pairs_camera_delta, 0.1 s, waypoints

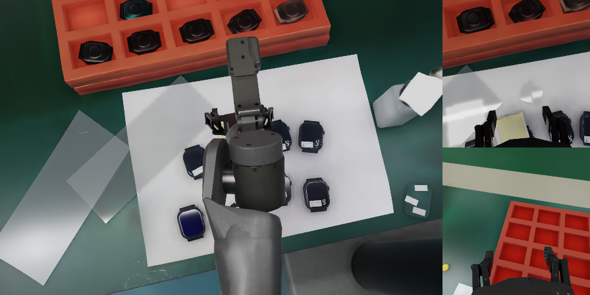R 632 -356 654, -40 -57 72, 88 -46 13, 72. L 28 -57 744, -4 -34 94, 100 -8 1, 68. Camera 768, 1 -22 -98

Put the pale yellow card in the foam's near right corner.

L: position x=-10 y=+42 z=-5 rotation rx=-2.2 ry=-2.4 rz=-11.1 grip=+1
